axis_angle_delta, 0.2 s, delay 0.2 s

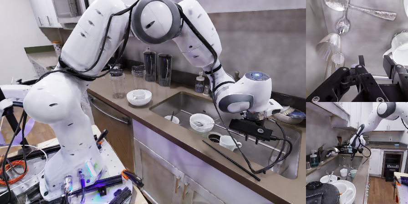R 649 -347 -1, 32 -8 -94, -13 98 -13, 36. Camera -25 -493 480, 53 71 -47, 80 -60 -1

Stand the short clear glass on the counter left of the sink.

position: 4.0 -4.3 -2.6; rotation: 0.31 -0.89 -0.34 4.6; gripper: 3.6
